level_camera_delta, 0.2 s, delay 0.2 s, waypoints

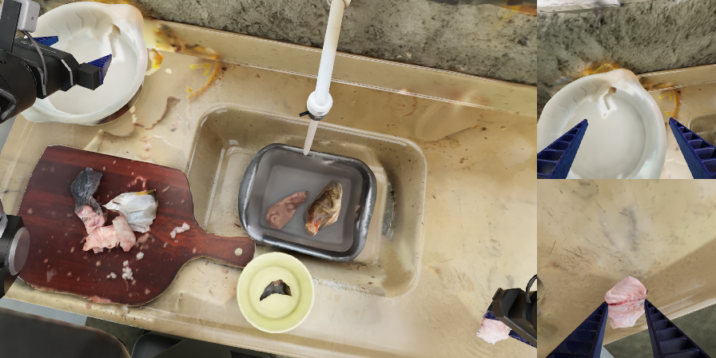R 411 791 -50, 0 100 -1, 79 0 -61, 46. L -317 654 407, 30 59 75, 94 -3 -35, 103. Camera 962, 1 97 26, 100 -1 0

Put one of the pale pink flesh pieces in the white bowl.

R490495500500502500499
